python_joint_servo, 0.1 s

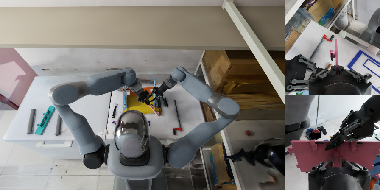R joints 62 39 -90 93 58 26 -73, 402 -76 251, -26 67 -69, 65 65 39, 22. L joints 95 71 -80 -100 -67 -11 57, 361 -80 268, -11 -44 -89, -57 76 -30, 6. Camera -174 -43 1177, 56 1 -83, 1 -100 -1
right.servo_j([1.089, 0.673, -1.573, 1.627, 1.016, 0.459, -1.274])
right.gripper.move(0.022)
left.servo_j([1.651, 1.234, -1.390, -1.748, -1.169, -0.185, 0.987])
left.gripper.move(0.006)

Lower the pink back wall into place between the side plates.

right.servo_j([1.093, 0.669, -1.573, 1.618, 1.022, 0.463, -1.289])
right.gripper.move(0.023)
left.gripper.move(0.000)
